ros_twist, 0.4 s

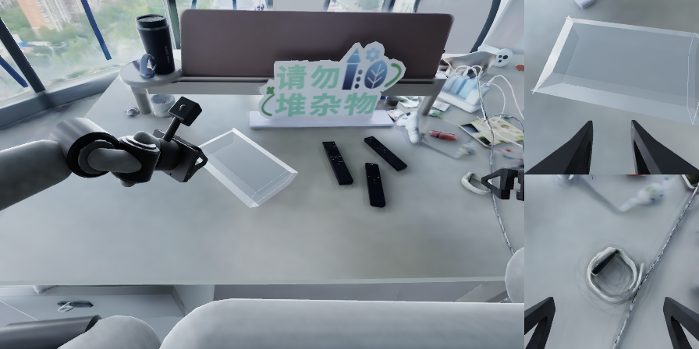R 487 -522 74, 76 3 -65, 4 -100 1, 89. L 480 193 131, 66 -38 -65, -54 -84 -6, 30. Base. Camera 62 59 506, 70 -1 -71, 1 -100 2

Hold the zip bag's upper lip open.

right_twist: {linear: {x: 0.001, y: 0.003, z: -0.032}, angular: {x: 0.01, y: 0.01, z: 0.01}}
right_gripper: {position: 0.090}
left_twist: {linear: {x: -0.028, y: -0.156, z: -0.045}, angular: {x: -0.12, y: 0.12, z: -0.27}}
left_gripper: {position: 0.030}
cmd_vel: {linear: {x: 0.000, y: 0.000}, angular: {z: 0.003}}
